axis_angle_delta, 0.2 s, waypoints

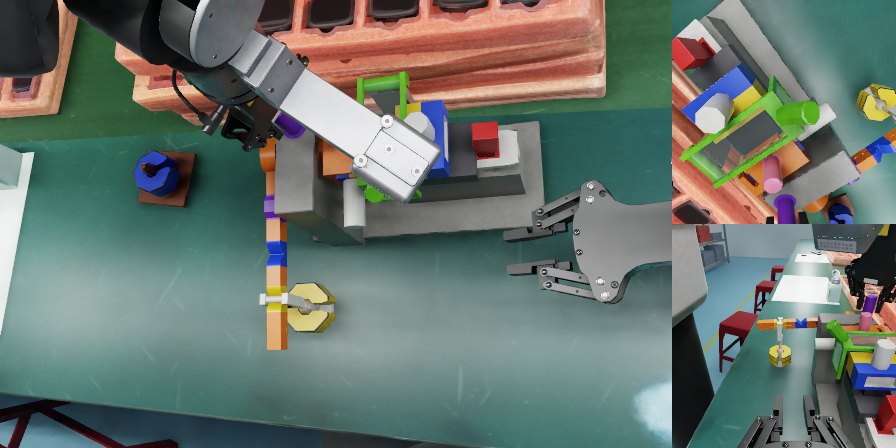R 248 -154 162, -10 97 -21, 99 11 0, 18. L 364 55 190, 14 22 -97, -86 51 -1, 23. Camera 149 -197 696, 21 34 -92, 8 -94 -34

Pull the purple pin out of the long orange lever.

right position: 0.0 0.0 0.0; gripper: 2.0
left position: 0.0 0.0 0.0; gripper: 3.2
